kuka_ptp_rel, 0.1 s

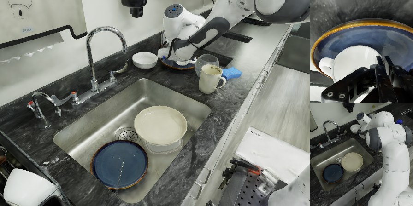R joints -30 42 4 -90 -50 148 79, 683 -401 54, 19 -52 -84, 94 35 0, 8. Camera 205 449 542, 44 -63 -64, -80 -60 5

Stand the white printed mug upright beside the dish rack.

PTP_REL {A1 -0.01, A2 -0.18, A3 0.05, A4 -0.02, A5 0.11, A6 -0.13, A7 -0.13}
GRIP(0.1)
